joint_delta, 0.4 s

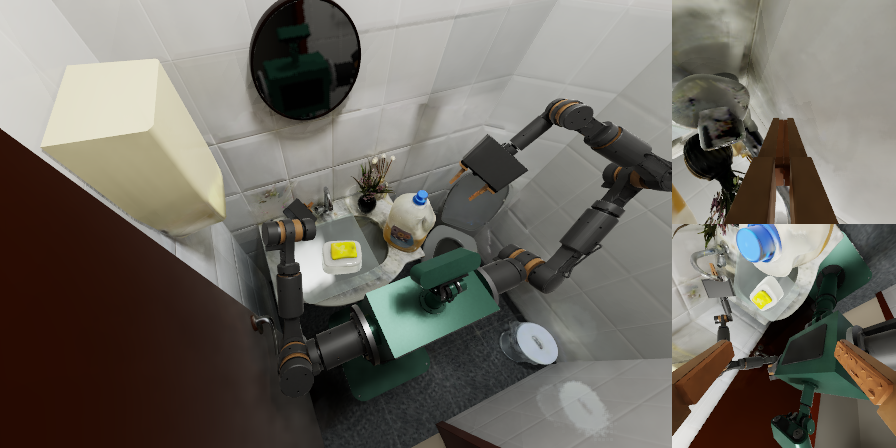R joints 61 52 156 88 159 -82 -80, 256 -243 476, -1 57 -82, -77 -53 -36, 72. L joints -38 104 109 -96 55 67 -9, 645 161 85, 67 -66 -34, 71 44 55, 0. Camera -57 300 1071, 48 -19 -86, -36 -93 0

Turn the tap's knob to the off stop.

L504517488485476499516500
